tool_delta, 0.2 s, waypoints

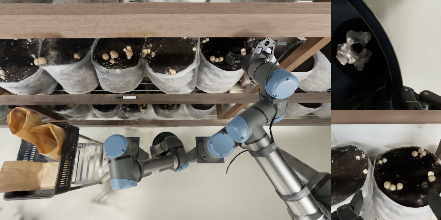R 326 549 476, -2 53 84, 100 0 3, 88. L 23 1713 90, -2 98 18, 10 18 -98, 8. Camera 1931, 0 94 35, 100 0 0

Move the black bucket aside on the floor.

L500501505500500500497
